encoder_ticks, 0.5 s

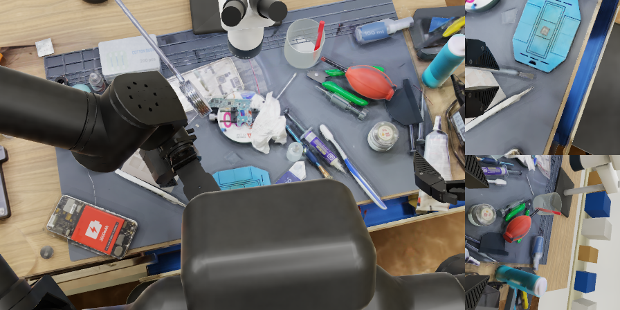R joints 68 -10 -48 -159 -33 35 28, 269 -340 153, 78 22 -58, 30 -95 3, 108. L joints 64 151 42 -133 11 27 -46, 289 96 45, 5 -1 -100, -40 92 -3, 22. Camera 24 32 1050, 28 -3 -96, -12 -99 0
2817,1935,1500,236,1675,2448,2365,108,2774,3765,2524,539,2177,2350,1523,22

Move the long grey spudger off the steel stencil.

2817,1935,1500,236,1675,2448,2365,108,2786,3803,2529,585,2156,2271,1503,22
